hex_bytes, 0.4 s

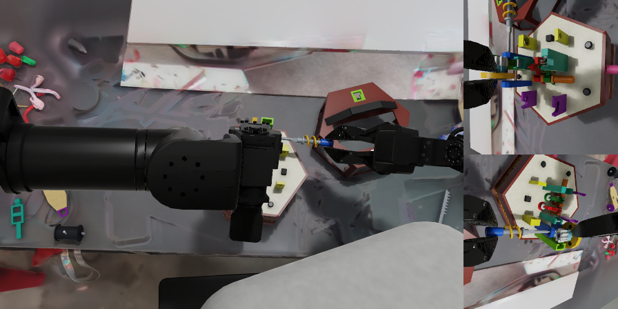R 194 728 262, -61 72 34, 11 -35 93, 14. L 41 690 267, 5 87 49, -99 0 10, 9. Camera 914, 0 95 31, 100 0 0

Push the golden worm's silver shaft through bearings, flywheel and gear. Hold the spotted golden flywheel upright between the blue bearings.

800800800800800800FFF8327FB864800800800FFF
